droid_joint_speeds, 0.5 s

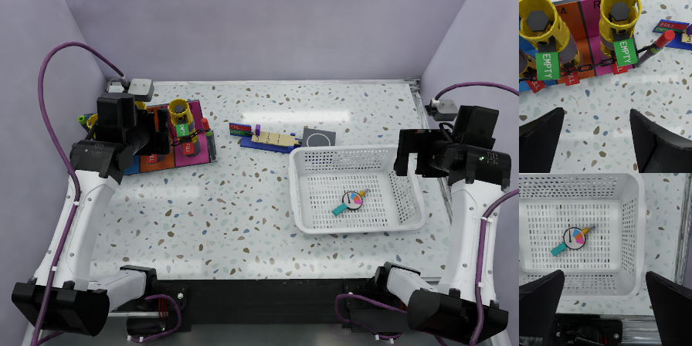R joints -17 63 77 -65 -10 -13, 248 -351 266, 64 1 -77, 1 -100 -1, 85. L joints -8 67 74 -46 -3 -4, 320 271 274, 78 -5 -63, -5 -100 1, 71. Camera -165 19 967, 49 -1 -87, -1 -100 0

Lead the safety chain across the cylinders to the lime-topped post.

[0.00, 0.00, 0.00, 0.00, 0.00, 0.00, 0.00, 0.48, -0.10, 0.06, -0.32, 0.28, 0.28, 0.00]
